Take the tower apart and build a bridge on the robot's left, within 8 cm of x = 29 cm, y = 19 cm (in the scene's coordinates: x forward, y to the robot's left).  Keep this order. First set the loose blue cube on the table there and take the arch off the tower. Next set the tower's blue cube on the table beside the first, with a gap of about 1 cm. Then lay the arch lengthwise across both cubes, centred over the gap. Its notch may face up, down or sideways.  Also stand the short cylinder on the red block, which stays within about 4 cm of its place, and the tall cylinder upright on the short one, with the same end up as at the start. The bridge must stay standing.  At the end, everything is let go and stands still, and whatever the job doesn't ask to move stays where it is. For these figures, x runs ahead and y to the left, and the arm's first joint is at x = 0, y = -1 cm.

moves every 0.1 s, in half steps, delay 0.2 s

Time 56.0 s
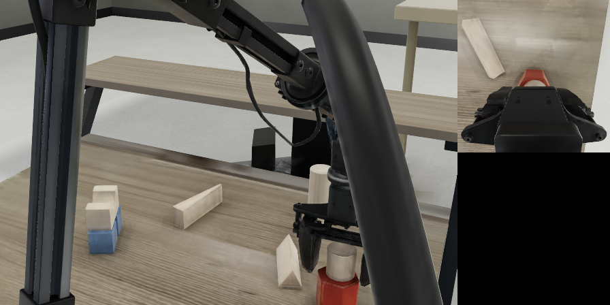C524 R527586368498600498409499542049

R505442549505502497500
R499456564
R495470572
R495480572
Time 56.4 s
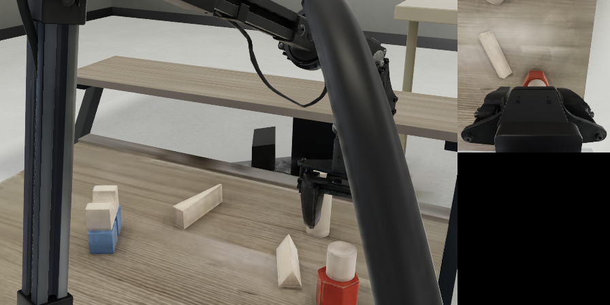C524 R528574374499600499410499543051

R494492566
R495494564
R493496560
R493500558500502500500
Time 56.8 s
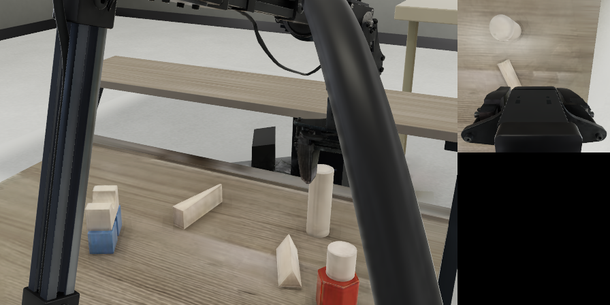C524 R529570387500600501409500542051

R494502552
R493502547
R494502529
R494504525
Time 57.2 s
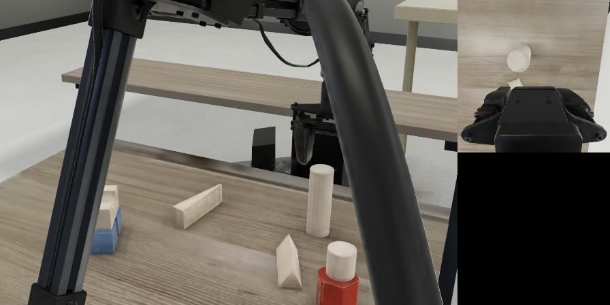C524 R529569397500600501410500543051

R496502528
R494504525
R493506521
R493506519
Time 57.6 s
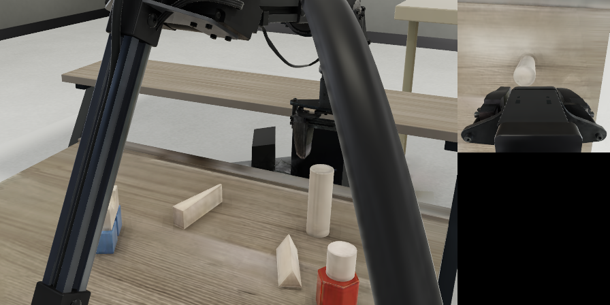C524 R529570402500600501410500543051

R493504519
R494504515
R494506511
R495508509
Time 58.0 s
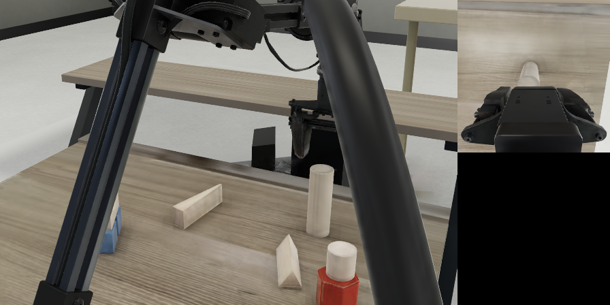C524 R529571405500600501410500543051

R494508511
R495502509
R495500505
R493498505
